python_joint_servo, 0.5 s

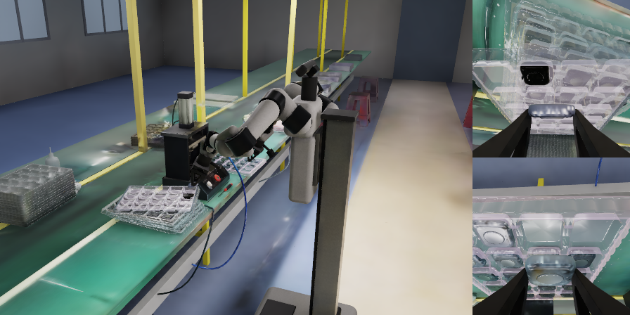R joints -20 87 -42 -102 -95 -27 -6, 376 -444 64, 41 -3 -91, 6 100 0, 38. L joints -40 67 -57 -132 -62 -11 -71, 414 157 161, 39 12 -91, -32 95 -1, 38. Camera -353 1619 867, 35 -87 -34, -93 -37 0
right.servo_j([-0.346, 1.523, -0.737, -1.783, -1.662, -0.479, -0.111])
right.gripper.move(0.038)
left.servo_j([-0.695, 1.168, -0.995, -2.297, -1.080, -0.185, -1.239])
left.gripper.move(0.038)

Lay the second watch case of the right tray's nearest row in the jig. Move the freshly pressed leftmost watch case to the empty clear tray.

right.gripper.move(0.032)
left.servo_j([-0.679, 1.228, -0.972, -2.227, -1.064, -0.225, -1.150])
left.gripper.move(0.032)
